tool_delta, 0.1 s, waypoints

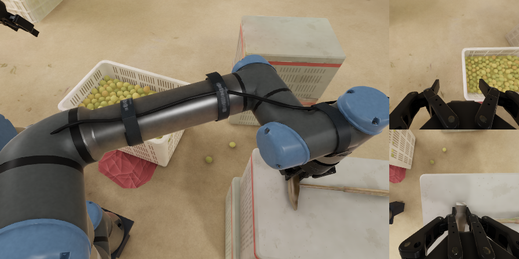R 262 575 253, 1 100 9, 99 0 -11, 24. L -610 496 784, 17 88 43, 93 0 -37, 88. Camera 1073, 0 82 57, 100 0 0

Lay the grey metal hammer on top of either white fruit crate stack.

R500500502500500501476 L500500500
